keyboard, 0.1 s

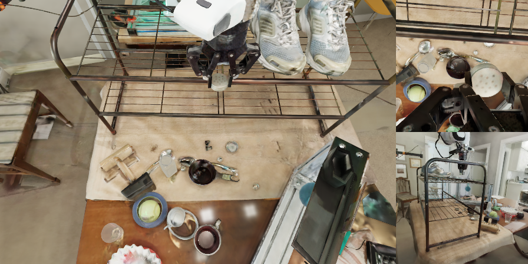R 47 372 316, 0 100 -1, 100 0 4, 40. Camera 739, 0 89 45, 100 0 0

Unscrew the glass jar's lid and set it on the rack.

> d3 f1 w12 l1 x40
